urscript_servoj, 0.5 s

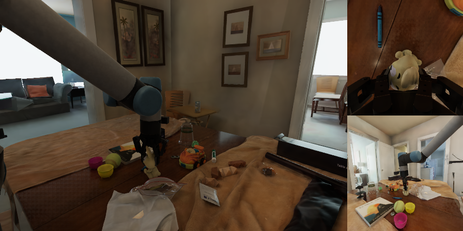R joints -185 -80 119 -125 -93 -37, 467 78 76, -8 -5 -100, 52 -85 0, 40. Camera 116 -452 419, 64 72 -26, 75 -66 -1
servoj([-3.2333, -1.3970, 2.0806, -2.1768, -1.6237, -0.6387])
rq_move(136)

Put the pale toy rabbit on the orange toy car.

servoj([-3.2360, -1.3863, 1.7819, -1.8744, -1.6202, -0.5173])
rq_move(255)
